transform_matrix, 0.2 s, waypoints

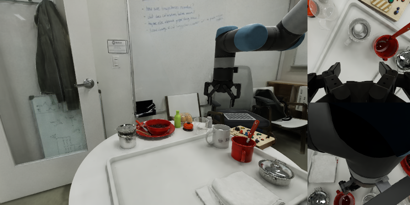R 631 -111 236, 0 0 -100, -90 -44 0, 76. Camera 223 434 414, 85 -46 -25, -48 -88 -3
matrix: 0.440 -0.898 0.004 0.631 -0.898 -0.440 -0.003 -0.111 0.005 -0.003 -1.000 0.236; gripper: 0.076

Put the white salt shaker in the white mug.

matrix: 0.440 -0.898 -0.002 0.623 -0.898 -0.440 0.003 -0.093 -0.004 0.001 -1.000 0.249; gripper: 0.085
